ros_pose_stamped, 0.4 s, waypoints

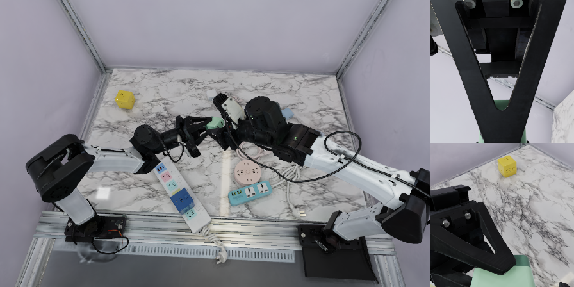R 258 -14 288, 45 76 -47, 83 -55 -9, 70. L 268 9 275, 27 -92 28, -32 -36 -88, 26. Camera -114 -29 872, 47 3 -88, 4 -100 -1
right_pose: {position: {x: 0.2581, y: -0.0139, z: 0.2878}, orientation: {x: -0.765, y: -0.388, z: -0.433, w: 0.276}}
right_gripper: {position: 0.0699}
left_pose: {position: {x: 0.2676, y: 0.0089, z: 0.2746}, orientation: {x: 0.208, y: -0.563, z: 0.798, w: 0.055}}
left_gripper: {position: 0.0265}

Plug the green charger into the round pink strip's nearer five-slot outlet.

right_pose: {position: {x: 0.2585, y: -0.0140, z: 0.2879}, orientation: {x: -0.765, y: -0.388, z: -0.433, w: 0.275}}
right_gripper: {position: 0.0297}
left_pose: {position: {x: 0.2678, y: 0.0088, z: 0.2739}, orientation: {x: 0.208, y: -0.564, z: 0.797, w: 0.056}}
left_gripper: {position: 0.0000}
